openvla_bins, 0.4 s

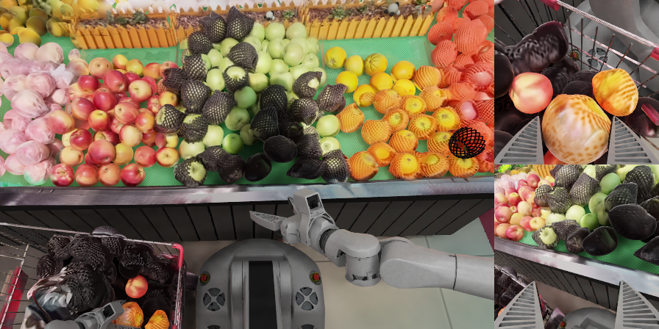R 68 119 980, -46 -18 87, 87 -27 40, 112. L -398 514 1203, 28 22 93, 60 72 -35, 96. Camera 1016, -2 -49 -87

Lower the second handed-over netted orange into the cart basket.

128 127 128 128 129 128 240 128 137 144 128 128 128 180
